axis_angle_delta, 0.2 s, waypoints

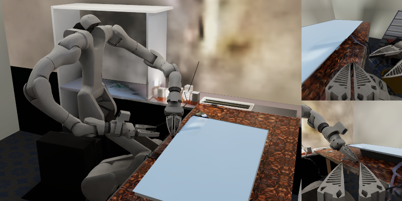R 430 -152 46, 83 52 -18, 53 -85 0, 63. L 521 -124 33, 19 -72 -67, -97 -26 0, 8. Camera 961 -1667 803, -32 88 -34, 94 34 0

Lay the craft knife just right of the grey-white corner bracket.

right position: 0.0 0.0 0.0; gripper: 6.4
left position: -0.1 -0.1 -0.1; rotation: 0.04 0.74 0.67 0.3; gripper: 0.0
